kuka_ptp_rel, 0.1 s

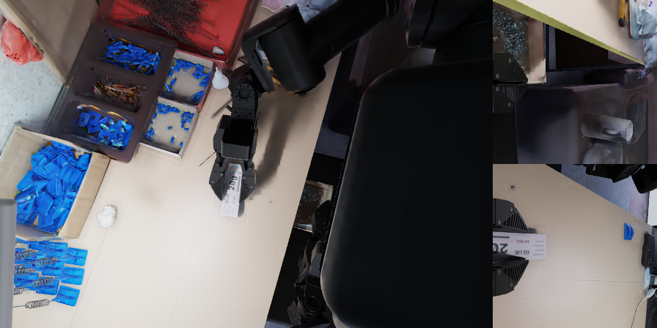R joints 8 -50 30 -134 2 32 58, 228 -36 28, -9 68 -73, 99 13 0, 36. L joints 34 38 -41 -116 -21 0 -34, 6 -68 -55, -4 -85 -53, -100 5 0, 2. Camera 178 30 772, 5 -18 -98, -97 -25 0

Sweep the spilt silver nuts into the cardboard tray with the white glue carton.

R: PTP_REL {A1 1.22, A2 -0.63, A3 -0.25, A4 -0.86, A5 0.00, A6 -0.09, A7 -0.63}
R: GRIP(24.3)
L: PTP_REL {A1 -0.05, A2 0.02, A3 0.00, A4 0.01, A5 0.00, A6 -0.05, A7 -0.03}
L: GRIP(0.0)
